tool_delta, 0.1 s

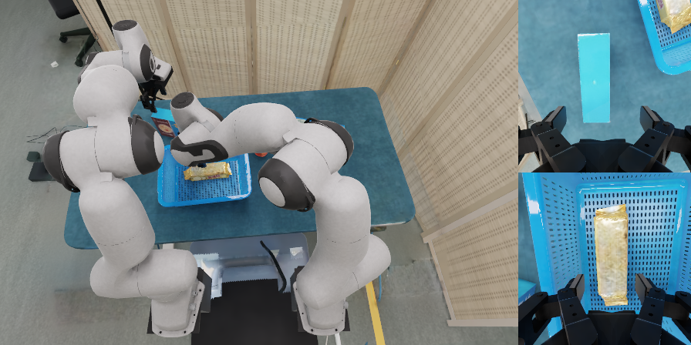R -217 965 574, 1 100 1, 10 1 -99, 59. L -387 867 765, 0 100 0, -25 0 -97, 85. Camera 1100, 0 89 47, 100 0 0

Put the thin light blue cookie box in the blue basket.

R501503483498499499499 L500500500500500500500
